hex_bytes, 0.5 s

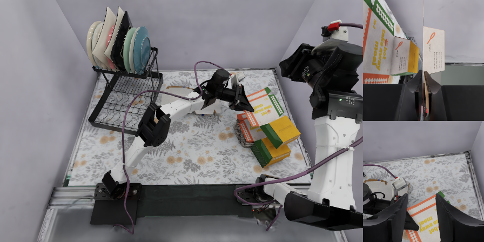R 344 423 470, -3 22 98, 99 17 -1, 39. L 286 652 449, 96 21 -17, 16 -95 -26, 2. Camera 849, -2 86 52, 100 2 0

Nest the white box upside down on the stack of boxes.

7ED7FC7F88007EE81494C7ED7D9858807793815FEB
